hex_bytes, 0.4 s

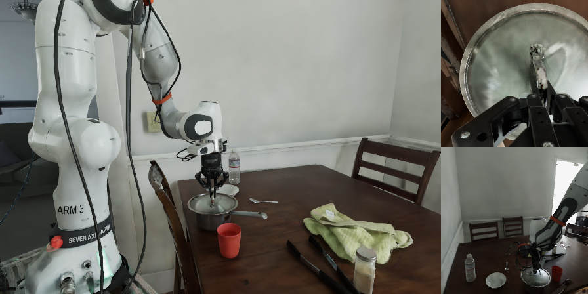R -40 372 852, 0 100 0, 100 0 -2, 12. Camera 498, -1 22 98, 100 3 0

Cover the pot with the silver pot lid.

7AE84861B812801820493
